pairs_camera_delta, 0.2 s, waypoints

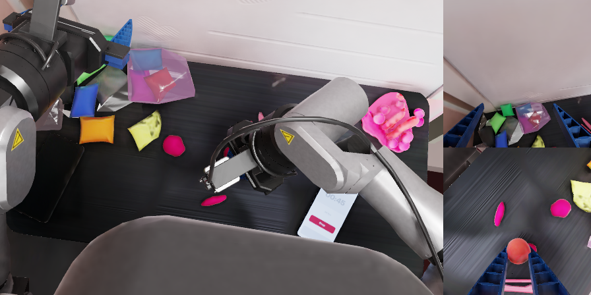R 25 33 889, -38 26 89, -51 -86 3, 26. L -182 -186 704, 24 -62 74, 95 30 -6, 101. Camera 941, 0 -21 -98

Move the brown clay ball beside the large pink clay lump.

R: position x=-66 y=+11 z=-3 rotation rx=-0.2 ry=-1.7 rz=-0.2 grip=-6
